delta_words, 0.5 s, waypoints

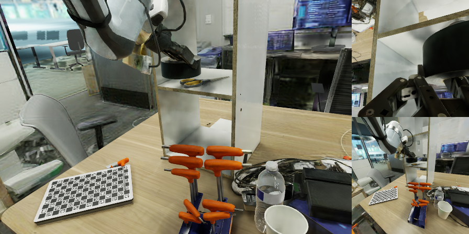R 33 145 696, 65 64 40, -51 -2 86, 32. Camera 553, -4 41 91, 100 9 0

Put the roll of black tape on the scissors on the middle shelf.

R right 63 down 12 away 53 tipnear 1 close 32
